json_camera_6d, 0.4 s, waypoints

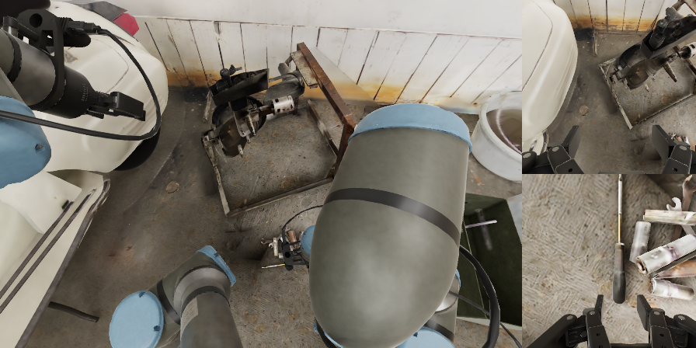R 175 317 822, 10 49 87, -14 -86 50, 45. L -287 -123 460, 8 1 100, 99 7 -8, 88. Camera 939, -5 -50 -87
{"right": {"position": [0.175, 0.317, 0.822], "rotation": [-0.986, 0.166, 0.015, -0.137, -0.857, 0.497], "gripper": 0.045}, "left": {"position": [-0.287, -0.123, 0.460], "rotation": [0.075, -0.997, -0.001, 0.994, 0.075, -0.085], "gripper": 0.088}}

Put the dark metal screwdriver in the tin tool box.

{"right": {"position": [0.178, 0.338, 0.860], "rotation": [-0.986, 0.164, 0.013, -0.135, -0.858, 0.496], "gripper": 0.045}, "left": {"position": [-0.287, -0.123, 0.460], "rotation": [0.075, -0.997, -0.001, 0.994, 0.075, -0.085], "gripper": 0.088}}
